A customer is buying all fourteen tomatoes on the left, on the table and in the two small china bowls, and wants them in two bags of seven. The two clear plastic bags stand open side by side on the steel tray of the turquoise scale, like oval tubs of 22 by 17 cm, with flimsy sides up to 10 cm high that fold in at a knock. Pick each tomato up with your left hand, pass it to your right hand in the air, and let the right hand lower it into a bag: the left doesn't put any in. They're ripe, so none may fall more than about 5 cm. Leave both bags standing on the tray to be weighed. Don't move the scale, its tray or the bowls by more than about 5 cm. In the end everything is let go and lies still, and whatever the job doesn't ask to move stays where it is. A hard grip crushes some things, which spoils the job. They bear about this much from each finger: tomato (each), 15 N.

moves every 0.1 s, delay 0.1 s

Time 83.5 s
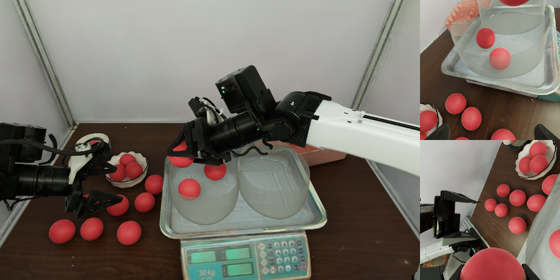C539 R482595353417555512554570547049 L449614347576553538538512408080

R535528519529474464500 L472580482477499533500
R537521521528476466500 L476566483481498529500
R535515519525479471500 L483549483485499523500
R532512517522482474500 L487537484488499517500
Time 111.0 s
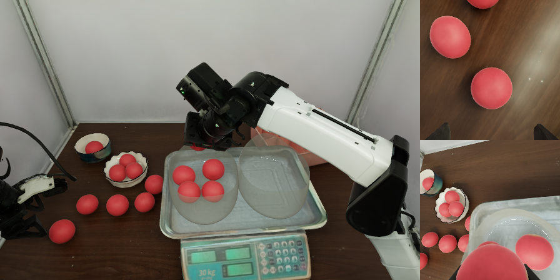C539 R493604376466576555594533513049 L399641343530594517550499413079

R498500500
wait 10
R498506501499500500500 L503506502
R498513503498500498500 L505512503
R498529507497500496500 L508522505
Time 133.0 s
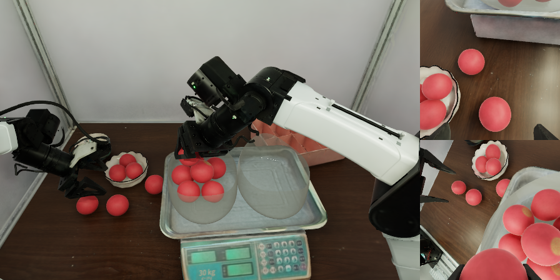C539 R487602360445580525577537552051 L432633367565574519523504403078

R517505501504496487500 L485531493492507519500
R513506500502498491500 L493517491494506512500
R510505500501498493500 L497509492495504507500
R507504500501499495500 L500505491496503503500
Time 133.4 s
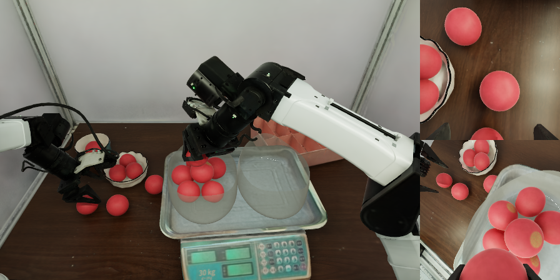C539 R491603361452583527579528555051 L426641368551585512518503402078

R506503500501499496500 L502503490496503502500
R505502500501499497500 L503502490496503501500
R503501500 L503502490496503500500
L503501492496503500500
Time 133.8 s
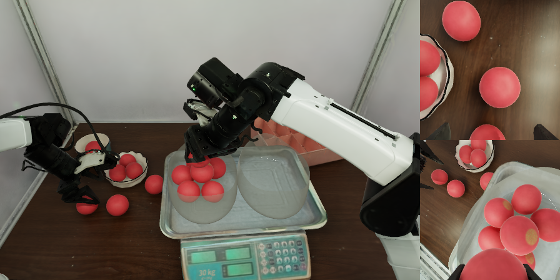C539 R492604361454585527579525556051 L426642368549586511517503402078

L502501494497502500500
L502501497
L501501498
hold
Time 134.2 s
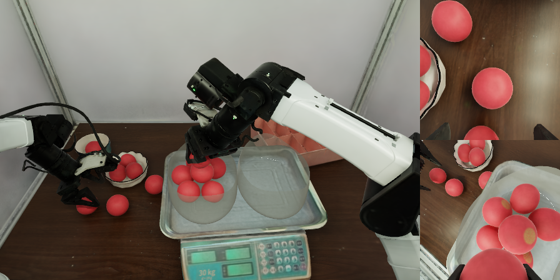C539 R492604361455585527579524557051 L426642366549587507515500401078

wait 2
R497509496494499500500 L504506501
R495518492488497499500 L508512502
R492533486483495499500 L513521502
R492546481478494498500 L516529502
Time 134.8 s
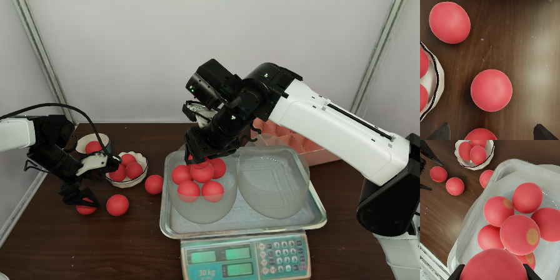C539 R492605360455586526579524557051 L427643366549587507514500401078

R495547480481495498500 L515532502
R494543481485497499500 L514530504500497500500
R493532486491498501500 L511525507502496500500
R493517489495499503500 L509522506502496500500
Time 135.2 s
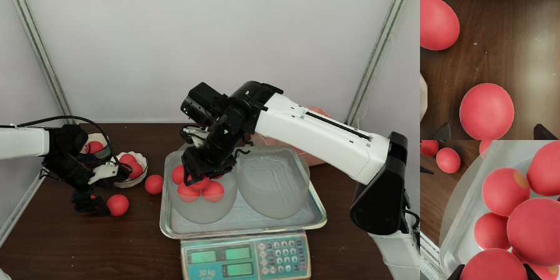C539 R491621355460591508578529556051 L433651366550587504512498401078

R493502493498500505500 L507519505502497500500
R495500495498501505500 L506517504501497500500
R495499495497501504500 L504513503
R495499494497501504500 L503510502
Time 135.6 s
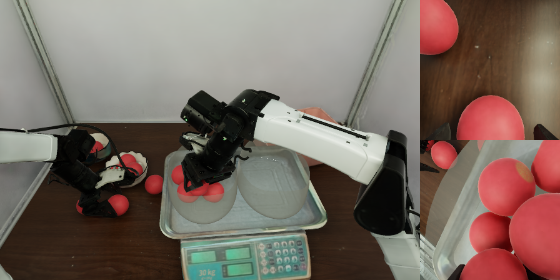C539 R491623355459591507577530556051 L435656367550587506513499401078

R496499494497500503500 L501508501501497500495
R496499494497500503500 L500507499500498500495
R496500495497500503500 L500507498500498500495
R497500495 L500506498500498500495
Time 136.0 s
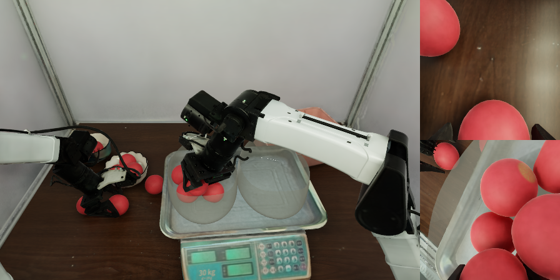C539 R490623355457590507577532555051 L436657367550586507513500401074

R500500496 L500506498500498500495
R502500497 L500505498499498500495
R503501498 L500504499499498500495
R503501498 L500502500500499500495
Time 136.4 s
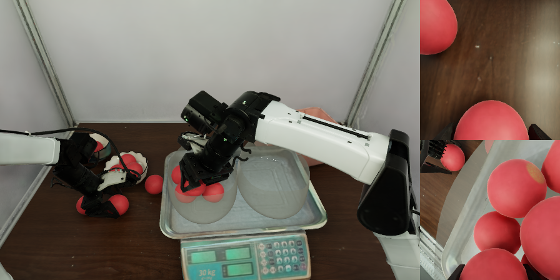C539 R489623354455589505576535555051 L436658367550586507514500401068

R503501498 L500502500500499500495
R503501498 L500501499500500500495
R503501499 L500500500500500500495
R503501499 L500499500500500500495
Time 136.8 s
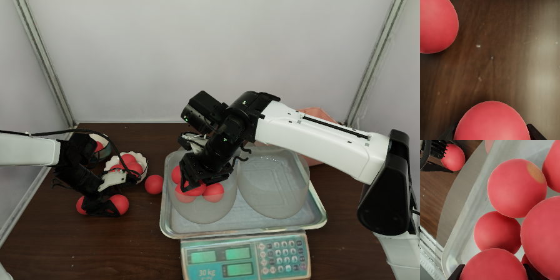C539 R489623354455589505576535555051 L436658367550586507515500401061

R503501499 L500499500500500500495
R503501499 L500500500500500500495
R503501499
R502500499
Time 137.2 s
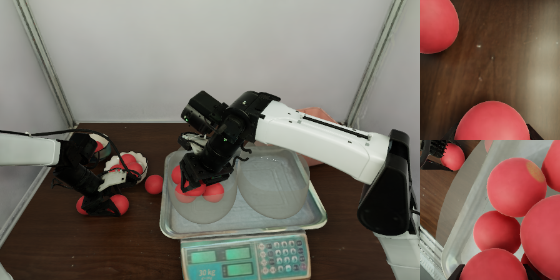C539 R489623354455589505576535554051 L436658367550586508515500401057

hold
hold
hold
R499499502
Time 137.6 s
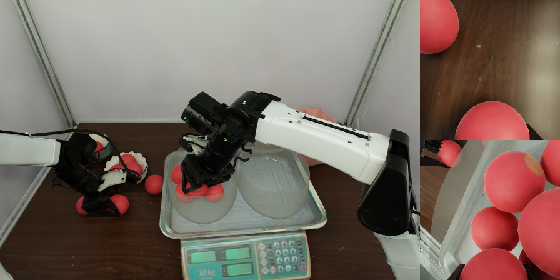C539 R490624353457590504577535554051 L436658367550586508515500401057

R498498502
R498498502
R498498502
R498498502
R498498502
R498498501
R498498501
R498498501501500501509 L498493499
R498498501501500501509 L496486499
R499493503501500501506 L495468498501500497500
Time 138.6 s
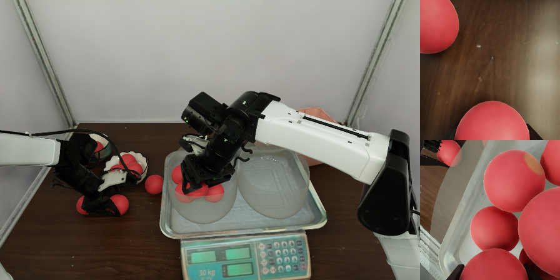C539 R490624353457590504577534554056 L436658367550586508515500401057

R500488506 L493450497502500494500
R503472511502500502500 L507427493508498482500
R505460516502501503500 L522409490515496470500
R507459511501503510521 L541405479516496463500
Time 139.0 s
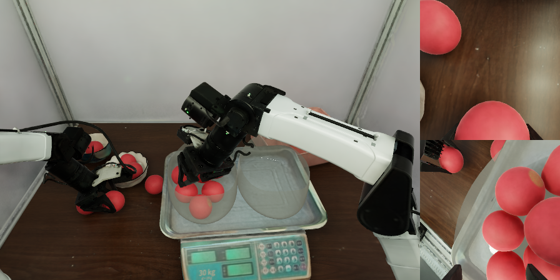C539 R488615354451587507574537556059 L435649365553584510517501401057

R509466506499505515521 L553409470514496460500
R510480495492508520514 L562417469511497462500
R498468491491512530500 L567420470510498464500
R488462488488515537500 L566423473509498468500
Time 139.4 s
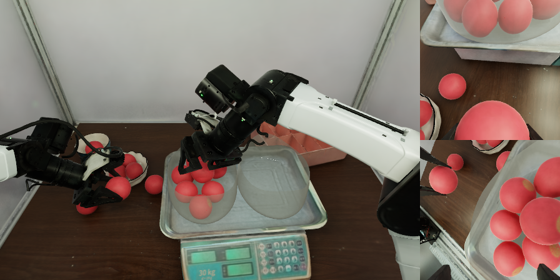C539 R491607353443582509573545552079 L448626356574563524523510403057

R481465488485516539500 L562424476509497470500
R478473487482516538500 L552433482508495475500
R477479486480515537500 L542443489507493479500
R476481487481514534500 L528455499506492484500
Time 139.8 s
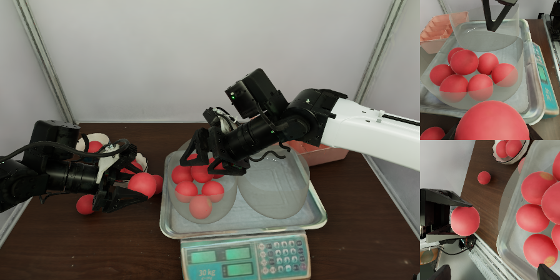C539 R491600349424564512563568536079 L466611345587544524522510403057

R475480486482512532500 L519463505506492488500
R473480490486509527500 L509471510506493491500
R473484495488507523500 L504475510507494492500
R471490501492505516500 L502476509507496493500
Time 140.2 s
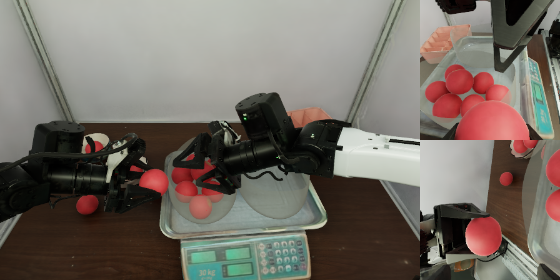C539 R486598343411543513545588514079 L474605342589537528527507404057

R470498505495504510500 L502477508508497493500
R468508508497502505500 L502478506508498494500
R467515510498502502500 L502478505508498494500
R467511511499502502495 L501480504507499495500
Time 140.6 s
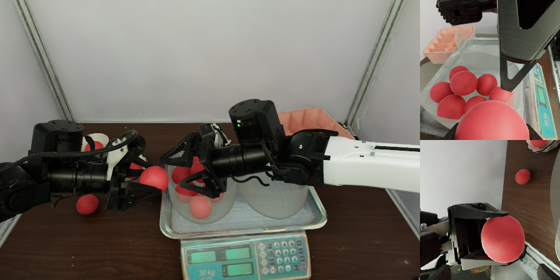C539 R479597342407535513536593509079 L474604344588535531530508405057

R468505510500502503495 L501483503506499495500
R473501509501501503495 L501488503504500497500
R478501508501501503495 L501493502
R485502507500501502495 L500498501
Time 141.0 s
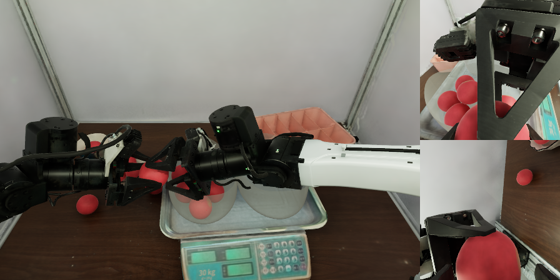C539 R471600344407535514536593508074 L474600344590530533531512406057

R489501507500501502495
R491500506500501502495
R491500506500501502495
R491500505500501501495
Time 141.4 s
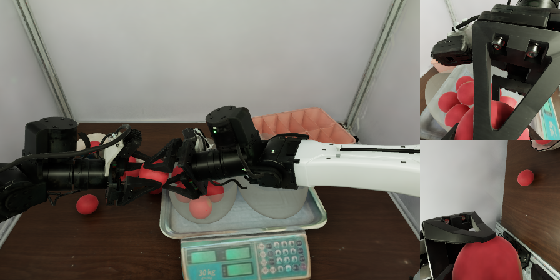C539 R470600344407535514536593508067 L474600344590530533531512406057

R491501505500501501495
R493502505500501501495
R496503503500500500495
R499501501500500500495
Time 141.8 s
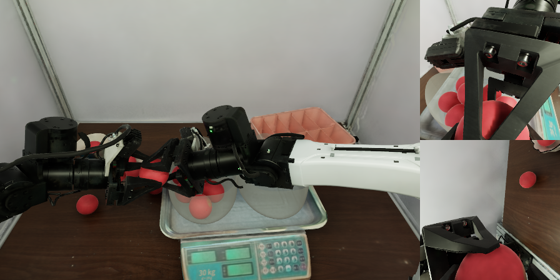C539 R468600345407534515535593508061 L474600344590530533531512406057

R500499500500500500495
R501500500500500500495
R501501500500500500495
hold
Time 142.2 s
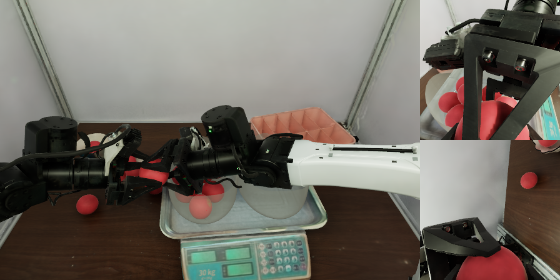C539 R468600345407533515534594508055 L474599344590530533531512406057

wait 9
R501502500
hold
hold
L500500500500500500519
L500500500500500500519
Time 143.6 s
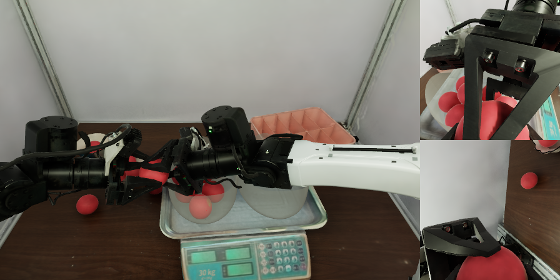C539 R468600346407533515534594508054 L474599344590530533531512406059

L500500500500500500514
R500497500 L500503501
R500497500 L499503501
R500497500 L499503501
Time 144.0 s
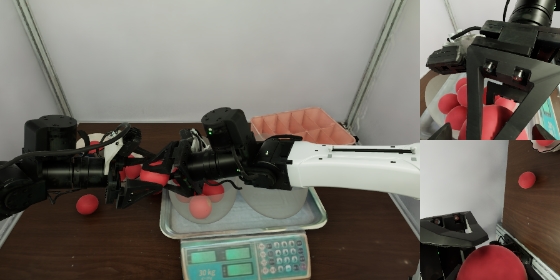C539 R468601345407534515535593507054 L475599344590529532530512405075

R508494499 L491500498
R516491498501499500500 L482497494
R534490500509491497500 L459502497498499503500
R549483502518483495500 L440509498496499505500
R556481508527474492500 L427529507492500511500
R556484510532468491500 L426545511488502514500
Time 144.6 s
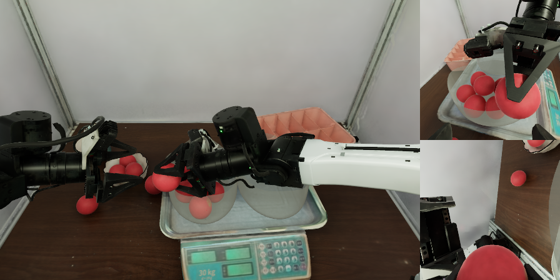C539 R474603345408537512539591512054 L464596347588528538535514407075

R550495505535462488500 L429555511485505516500
R545500500535458486500 L432562509483507517500
R543497499536456487500 L435564504482507518500
R544501500536456486500 L438562501483507519500
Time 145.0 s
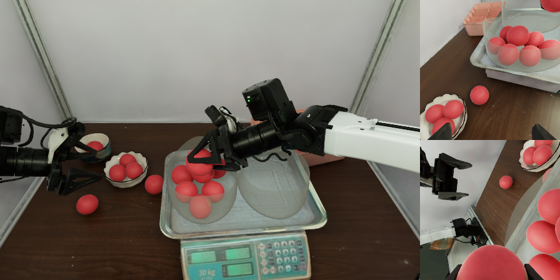C539 R492599353411547500540575552054 L433611360577548542542511410075

R546511500534456484500 L443559499483506522500
R548516499532457483500 L445562500482503526500
R550516498531457483500 L454561498480501527500
R551513497531457483500 L461557495480499527500
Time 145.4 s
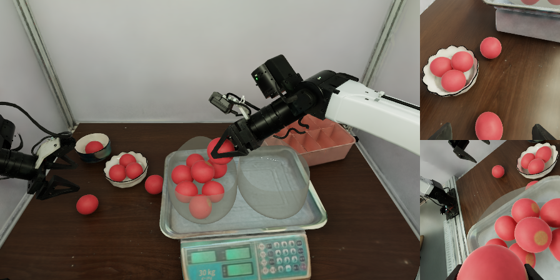C539 R503599359422561490524545586054 L414628366566568534540506409075

R552511497531457483500 L473543492483499522500
R553511500531458483500 L480532492486499518500
R553512502530460483500 L490518492490499512500
R552512503528462482500 L496510492493500507500
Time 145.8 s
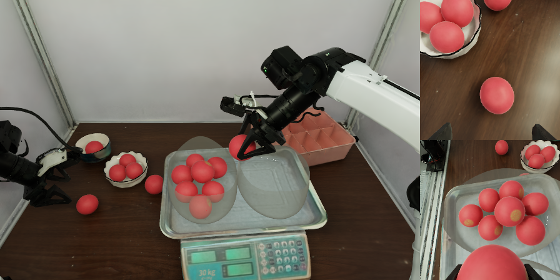C539 R514600361434574488498515599054 L406640366551582525541503409075

R545511502524466484500 L501506491494500503500
R539508501520470486500 L502504490494500501500
R530507499514477489500 L503504490494500500500
R523505498509483492500 L504504489493500500500
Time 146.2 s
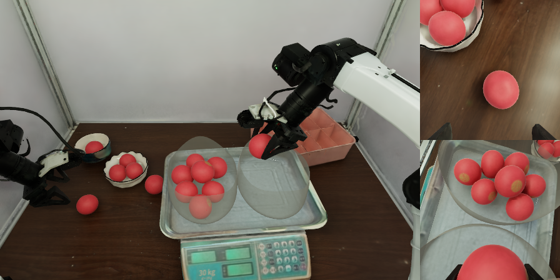C539 R527603364449586493466488593054 L404641367546585525540505409075

R515502496504489495500 L504503489494500500500
R511500494501493497500 L504503490494500500500
R509499492499496498500 L503502492496500499500
R508499492497497498500 L501501495497499499500
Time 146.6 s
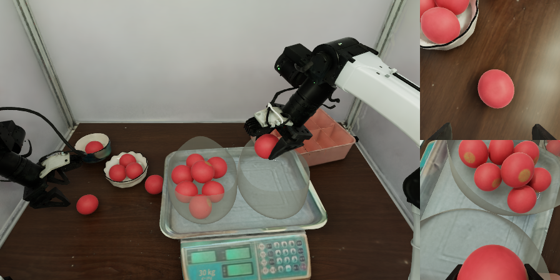C539 R530604365454589495456482588054 L405642365546586522540502408075

R507498492497498499500 L501501497
R507498491496499499500
R506498492496499499500
R504497494
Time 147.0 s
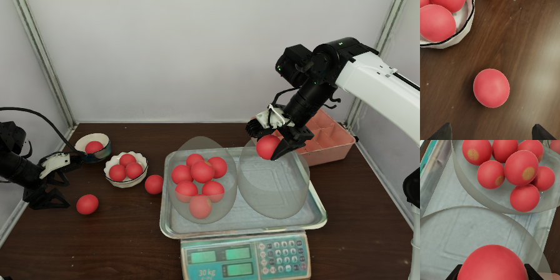C539 R532605365455589494454483587054 L405642364546586520541500409075

R501496496
R499497498
R498501499
R497502500
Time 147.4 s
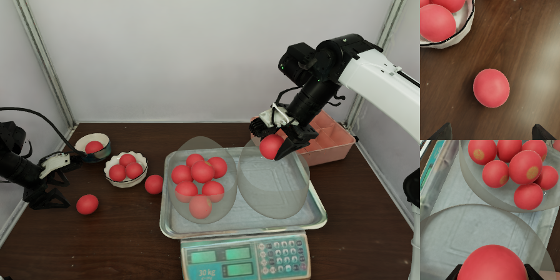C539 R533604363456590493454484587054 L405642364546586520541499409075

R497502500
R497502500
R498502501
R498503501
